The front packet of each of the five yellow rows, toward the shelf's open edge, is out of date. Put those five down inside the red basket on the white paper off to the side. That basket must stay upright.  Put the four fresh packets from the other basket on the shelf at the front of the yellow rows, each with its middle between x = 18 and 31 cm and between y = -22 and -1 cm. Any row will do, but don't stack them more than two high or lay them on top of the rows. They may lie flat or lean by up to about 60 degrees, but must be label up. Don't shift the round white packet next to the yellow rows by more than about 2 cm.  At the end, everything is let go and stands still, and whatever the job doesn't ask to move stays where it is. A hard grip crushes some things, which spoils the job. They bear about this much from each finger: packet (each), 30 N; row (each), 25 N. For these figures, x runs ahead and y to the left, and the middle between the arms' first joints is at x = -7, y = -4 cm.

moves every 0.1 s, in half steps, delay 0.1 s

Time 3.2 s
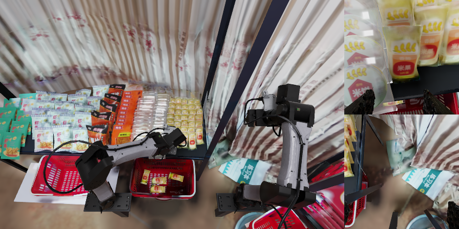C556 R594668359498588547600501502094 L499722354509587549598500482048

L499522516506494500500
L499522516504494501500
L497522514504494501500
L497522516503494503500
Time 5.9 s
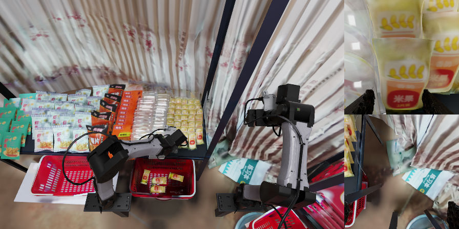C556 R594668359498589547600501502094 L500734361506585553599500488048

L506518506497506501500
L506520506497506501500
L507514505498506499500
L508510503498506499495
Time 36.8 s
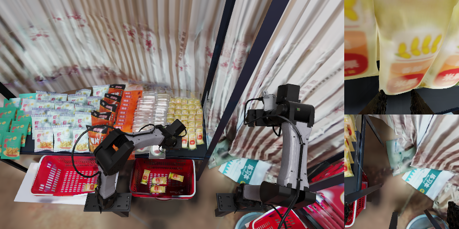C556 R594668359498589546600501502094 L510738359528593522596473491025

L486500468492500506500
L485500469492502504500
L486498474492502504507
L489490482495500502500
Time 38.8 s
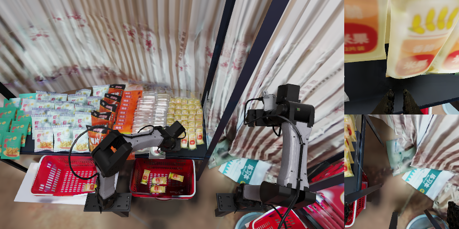C556 R594668359498589546600501502094 L508738355526595519597475491012

L506478513500494519535
L512472527502492526519
L508484537503490528500
L490504535502488532500
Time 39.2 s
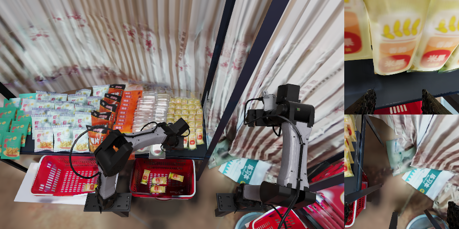C556 R594668359498589546600501502094 L512731357522596519597479492046

L478514526500488530500
L480518523502490526500
L485520525503492522500
L489522526504492520500
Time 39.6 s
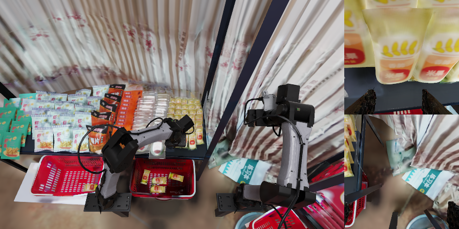C556 R594668359498589546600501502094 L511732359512598518599488495046

L490526522503494516500
L490528518504496512500
L490522516505496510500
L492518516505496510500
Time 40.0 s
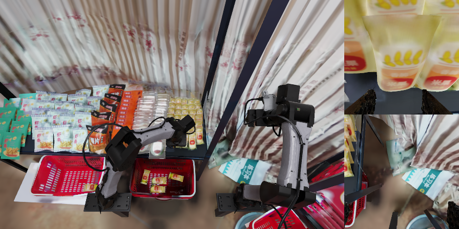C556 R594668359498589546600501502094 L511734360509598518600491496046

L492518516505496510500
L492518516505496510500
L493518514506496508500
L493516514506496508500
L495512513504496506500
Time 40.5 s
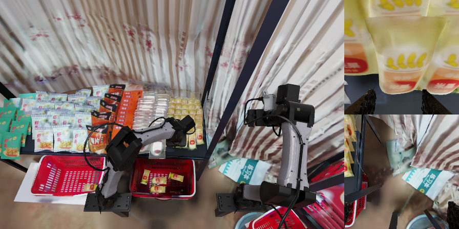C556 R594668359498589546600501502094 L510736361507598518600493497046

L498506512
L499504510
L499504508
L502502507
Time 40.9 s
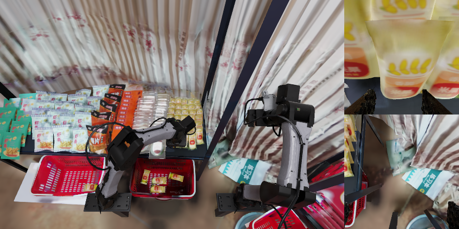C556 R594668359498589546600501502094 L510736361506598519600495497046

L500502506
L501502504
L499504504
L499504504
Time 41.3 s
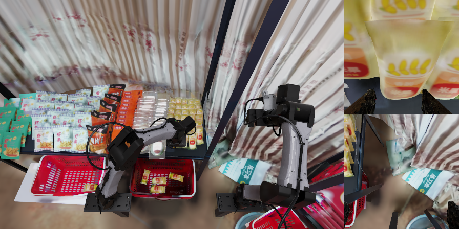C556 R594668359498589546600501502094 L510736361505598519600495497046

L499502504
L499504504
L499502504
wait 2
L495502502
L493500502
L487500502
L482500502
L478500501
L474500502
L474500502
L474500502
L484496499
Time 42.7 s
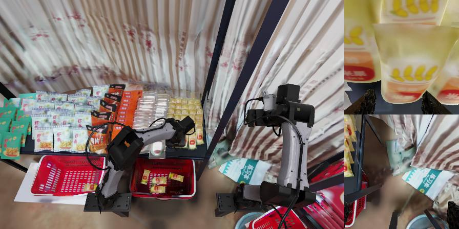C556 R594668359498589546600501502094 L507737362504598520600496500046

L494490492
L495490490498506499500
L496490488496506499500
L496488488
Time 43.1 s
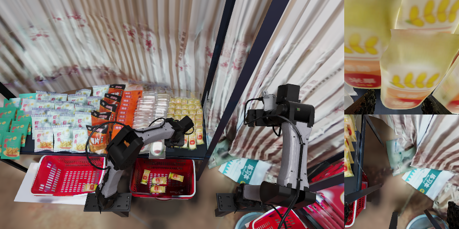C556 R594668359498589546600501502094 L507738363504598521600496499046

L497488490
L499486491
L499486491
L501488492
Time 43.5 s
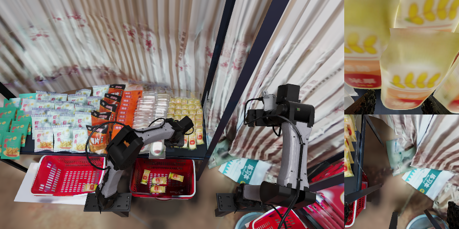C556 R594668359498589546600501502094 L507738362504598521600497498046

L500488494
L499492496
L499496496
L501500496
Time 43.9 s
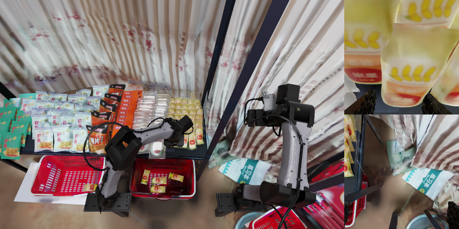C556 R594668359498589546600501502094 L507736362505598520600496498046

hold
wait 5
L504500501503506499500
L506504502503512499500
L506510502503510499500
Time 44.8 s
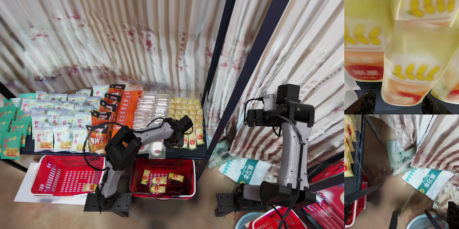C556 R594668359498589546600501502094 L506737361505598519600496496046

L506516502503508499500
L505518504
L505516504501504498495
L505516504501502498495
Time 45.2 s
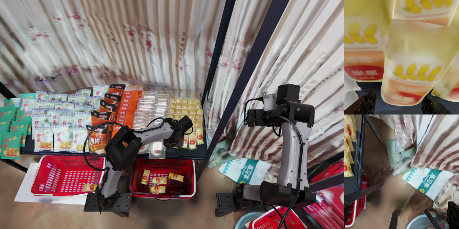C556 R594668359498589546600501502094 L506737361505598519600497493045

L505514504501502498494
L504514506503502499494
L504514506503502499494
L501514504503500499494
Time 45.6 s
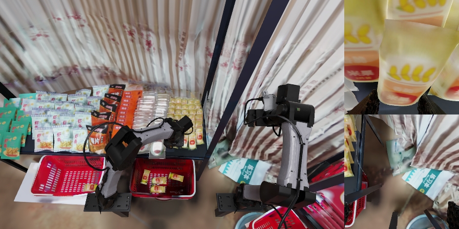C556 R594668359498589546600501502094 L507737361506598518600495492037

L499514504502500501494
L497512503501500503494
L495510502501500503494
L495508502501498503494
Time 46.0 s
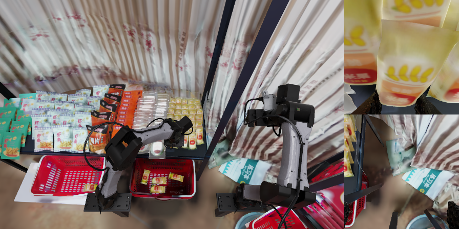C556 R594668359498589546600501502094 L508738361507598519600494492033

L495508502501498503495
L495508502501498503507
L495508502
L495506502
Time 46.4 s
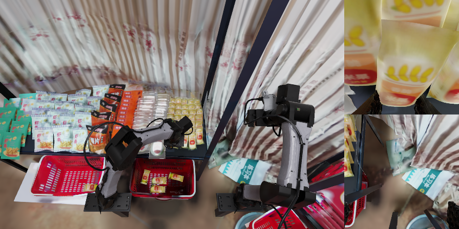C556 R594668359498589546600501502094 L508738361507598519600494492033

L495506502
L495506502
L495506502
L495506502
L495506502
L495506502
L495490496
L495474490
L495446479
L495418471
L493400466
L492388468
L480394472500494500500
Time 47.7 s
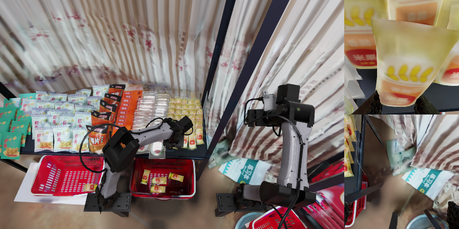C556 R594668359498589546600501502094 L506731358506598519600496491033

L467406472496492501500
L442420472489486501500
L426426475487482502500
L434438482487482500500
